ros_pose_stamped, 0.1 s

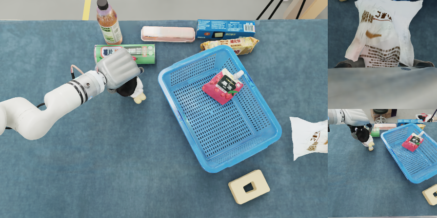R 292 -491 151, -1 28 -96, 99 14 3, 54, tips -12 90 127, -27 139 144, -30 80 95, -44 83 74, -59 83 63. L 450 99 138, 0 0 -100, 62 -78 0, 64, tips -1 86 130, 13 144 148, 25 82 91, 38 85 75, 54 87 61. Camera 167 -4 841, 27 -2 -96, 0 -100 2
right_pose: {position: {x: 0.2915, y: -0.4907, z: 0.1512}, orientation: {x: -0.647, y: -0.749, z: -0.103, w: 0.099}}
right_gripper: {position: 0.0537}
right_thumb: {thumb_x: -0.0122, thumb_y: 0.0902, thumb_z: 0.1265}
right_index: {index_x: -0.0267, index_y: 0.1392, index_z: 0.1443}
right_middle: {middle_x: -0.0298, middle_y: 0.0805, middle_z: 0.0947}
right_ring: {ring_x: -0.0444, ring_y: 0.0829, ring_z: 0.0744}
right_little: {little_x: -0.0589, little_y: 0.0827, little_z: 0.0627}
left_pose: {position: {x: 0.4495, y: 0.0991, z: 0.1380}, orientation: {x: -0.945, y: -0.328, z: -0.002, w: 0.001}}
left_gripper: {position: 0.0639}
left_thumb: {thumb_x: -0.0007, thumb_y: 0.0860, thumb_z: 0.1300}
left_index: {index_x: 0.0128, index_y: 0.1444, index_z: 0.1475}
left_middle: {middle_x: 0.0248, middle_y: 0.0820, middle_z: 0.0914}
left_ring: {ring_x: 0.0378, ring_y: 0.0851, ring_z: 0.0747}
left_little: {little_x: 0.0541, little_y: 0.0865, little_z: 0.0606}

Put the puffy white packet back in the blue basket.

right_pose: {position: {x: 0.2952, y: -0.4741, z: 0.1688}, orientation: {x: -0.634, y: -0.760, z: -0.102, w: 0.101}}
right_gripper: {position: 0.0043}
right_ring: {ring_x: -0.0444, ring_y: 0.0830, ring_z: 0.0744}
left_pose: {position: {x: 0.4505, y: 0.0986, z: 0.1405}, orientation: {x: -0.945, y: -0.328, z: -0.003, w: 0.000}}
left_gripper: {position: 0.0181}
